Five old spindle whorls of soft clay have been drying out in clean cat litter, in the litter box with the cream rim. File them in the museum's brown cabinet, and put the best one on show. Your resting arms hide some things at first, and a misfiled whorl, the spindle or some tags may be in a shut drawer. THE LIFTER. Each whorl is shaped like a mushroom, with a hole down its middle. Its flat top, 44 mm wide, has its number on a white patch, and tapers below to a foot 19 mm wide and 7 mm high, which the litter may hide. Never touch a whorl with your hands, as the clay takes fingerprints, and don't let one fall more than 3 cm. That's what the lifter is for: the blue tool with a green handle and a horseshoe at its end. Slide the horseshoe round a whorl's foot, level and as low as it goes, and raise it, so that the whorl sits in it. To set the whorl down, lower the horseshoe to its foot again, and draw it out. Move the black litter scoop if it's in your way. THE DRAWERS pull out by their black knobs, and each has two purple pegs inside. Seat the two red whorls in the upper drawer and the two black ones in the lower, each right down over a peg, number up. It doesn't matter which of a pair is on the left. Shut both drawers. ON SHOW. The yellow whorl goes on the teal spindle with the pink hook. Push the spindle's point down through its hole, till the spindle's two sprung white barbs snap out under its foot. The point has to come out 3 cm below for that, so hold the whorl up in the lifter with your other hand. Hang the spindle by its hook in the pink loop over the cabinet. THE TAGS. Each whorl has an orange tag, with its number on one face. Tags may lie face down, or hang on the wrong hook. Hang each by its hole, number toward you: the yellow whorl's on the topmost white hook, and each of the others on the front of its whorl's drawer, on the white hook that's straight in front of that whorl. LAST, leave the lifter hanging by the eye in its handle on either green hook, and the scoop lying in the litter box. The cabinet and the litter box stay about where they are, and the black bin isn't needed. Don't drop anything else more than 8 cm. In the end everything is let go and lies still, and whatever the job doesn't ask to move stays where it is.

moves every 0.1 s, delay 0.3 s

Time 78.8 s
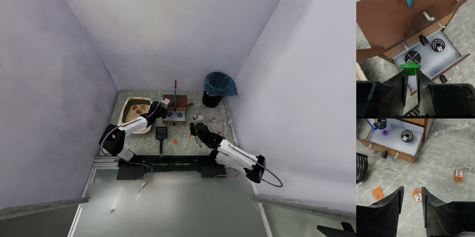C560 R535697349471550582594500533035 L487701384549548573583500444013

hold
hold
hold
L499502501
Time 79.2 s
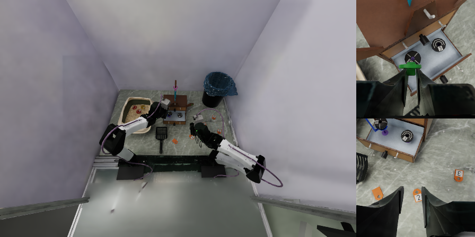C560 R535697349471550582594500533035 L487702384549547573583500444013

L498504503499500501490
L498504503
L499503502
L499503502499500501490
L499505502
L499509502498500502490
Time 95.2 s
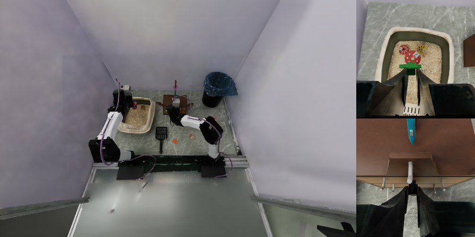C560 R502709394501542591600500499017 L417682393495552585600500506012

R500501447
R500501453
R500501462
R500501468
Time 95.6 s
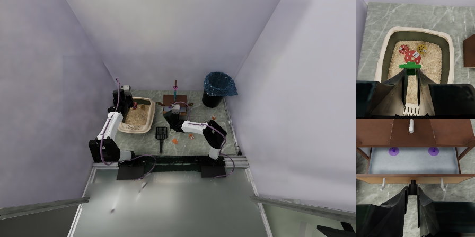C560 R501709379501541591600499499017 L417682393495552585600500506012

R501501477
R501501484
R501501489
R501501490
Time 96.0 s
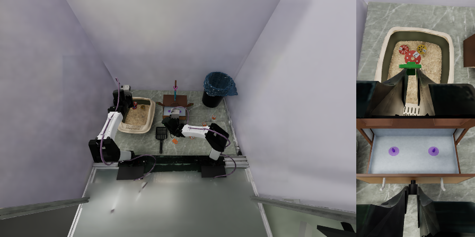C560 R501709371502541591600499499017 L417682393495552585600500506012

R501501490
R501501490
R501501491
R501501495
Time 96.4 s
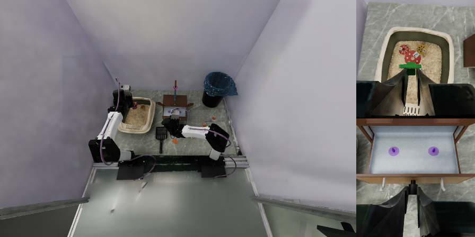C560 R501709370502541591600499499017 L417682393495552585600500506012

R501501498
hold
hold
R501500500499499500519 L509497493501502500490
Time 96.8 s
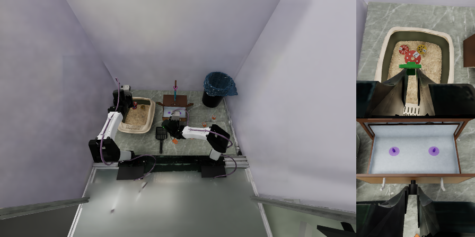C560 R501709368501541591600500499017 L417682393495552585600500506012

R501500500499499499519 L518494486501505500490
R501500501500499499516 L534489474500509500490
R504500503 L549485461500513500490
R505500503 L559487452498515500490
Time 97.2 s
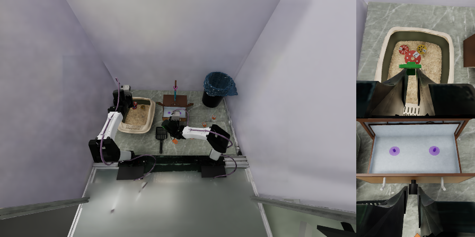C560 R500710368499542591600502500034 L418682393496552586600500505012

R504499503 L561493450496515501490
R502494494 L561501454494515501490
R502489485 L560506458492514502490
R512486476500497498500 L561506465493515502490
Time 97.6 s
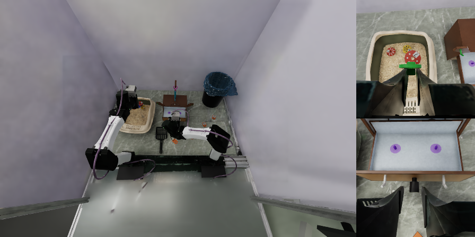C560 R501710367499542591600501500035 L437671383512546588599500486012

R525486471498494496500 L561501471495514502490
R547486472497490495500 L563494482497515502490
R559487475495486495500 L564494490498515502490
R564488476494483495500 L566499500498515502490
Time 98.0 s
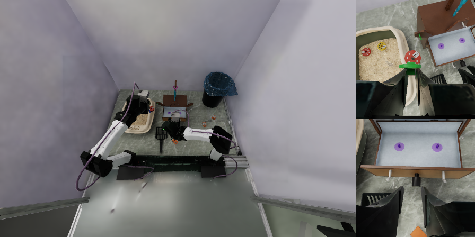C560 R503705360494542590600503506035 L463670371533549581593499463012

R565489479494482495500 L566504505498516502490
R554494481494483493500 L566503514499516502490
R546501481494483491500 L567500521501517500490
R531509484493485489500 L558505523502515500490
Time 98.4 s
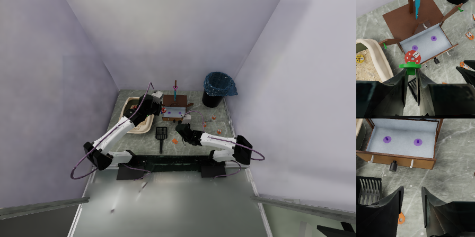C560 R524697353481542589598507518035 L485670371546552572584500447012

R522515487492487488500 L549512521503513499490
R511518490493490489500 L535521518503509500490
R504517494494493491500 L528525517503506499490
R501515496495496493500 L522523516504504499490
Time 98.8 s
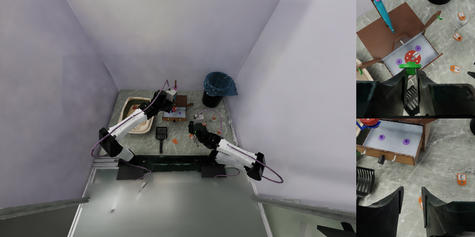C560 R534693350473543586596506527035 L500673378553553565578499437012

R501511498496498495500 L519524514505503498490
R501510500497499496500 L513525509505503498490
R500509500497499496500 L509527504505503498490
R500508501497499497500 L506520500504503499490
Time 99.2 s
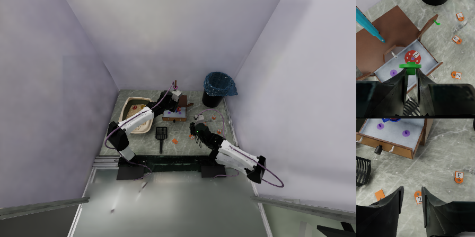C560 R535695348471547583595502532035 L507681385556551565576499435012

R501505501498500498500 L505511500504502499490
R501502501 L504504500503502500490
L503504499502502501490
R500498500 L501508497501502502490
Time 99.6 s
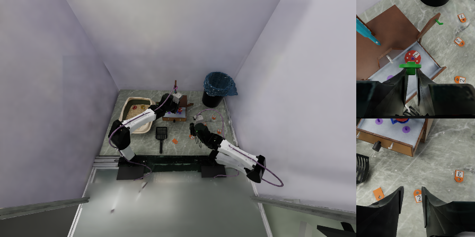C560 R535698348472550582594500533035 L509686386558548566576499435013

L501508496501502502490
L501509496
L500507496
L500502498
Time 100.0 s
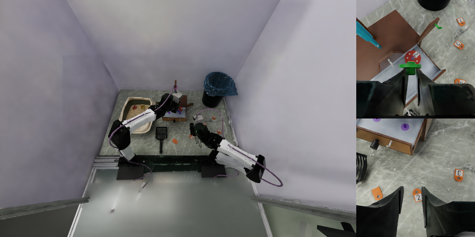C560 R535698348472550582594500533035 L509685386558547566575499434013

hold
hold
hold
hold
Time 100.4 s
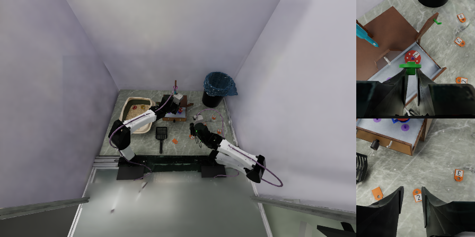C560 R535698348472550582594500533035 L509687385558548566574501433013

L499503499
L499505498499500501490
L499504498
hold
L500504500498500501490
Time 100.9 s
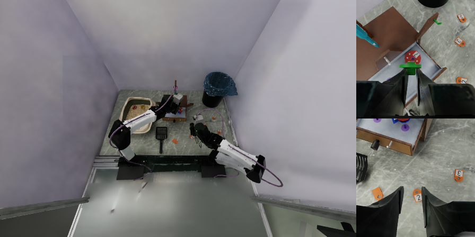C560 R535698348472550582594500533035 L509688385558548565574501433013

L500509500
L501512501497500502490
L501516501496500502490
L501518501496500503490
L501517501496500503490
L500512500497500502490
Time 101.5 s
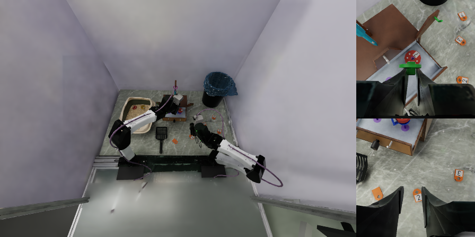C560 R535698348472550582594500533035 L509690385558549565574501433013

L500508500
L500505499
L500504499
L500504499
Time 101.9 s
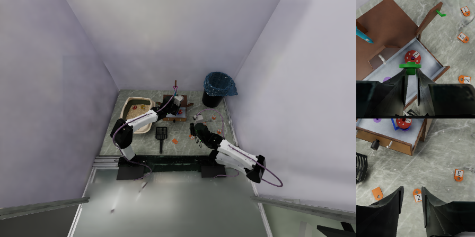C560 R535698348472550582594500533035 L510693385557552564574501433013

L500504499
L500504499
L500504499
L499503499
L499502499
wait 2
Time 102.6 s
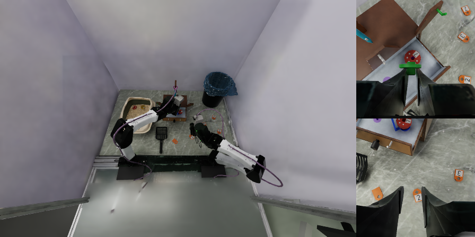C560 R535698348472550582594500533035 L510694385557552563574500433012

hold
hold
hold
hold
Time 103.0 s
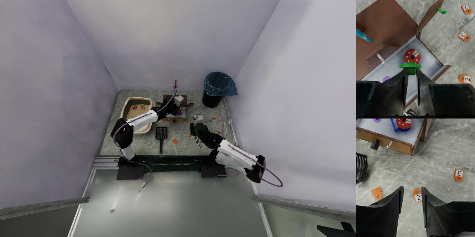C560 R535698348472550582594500533035 L510695385557553563574500433012

L497499499501500499490
L493500496502499498490
L489500492
L486498489
L483498486
L482498485
